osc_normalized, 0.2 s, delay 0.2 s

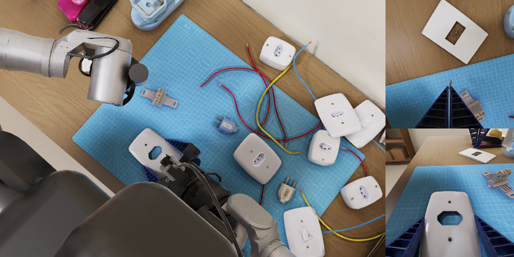R 197 139 10, 1 91 -42, 100 -1 1, 84. L 271 315 71, 10 25 -96, 97 -22 4, 5. Camera 152 -17 1127, 14 11 -98, 64 -77 0

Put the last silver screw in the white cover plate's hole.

[0.000, 0.000, 0.000, 0.000, 0.000, 0.000, -0.33, 0.041, 0.091, -0.012, 0.102, -0.004, -0.028, 1.00]
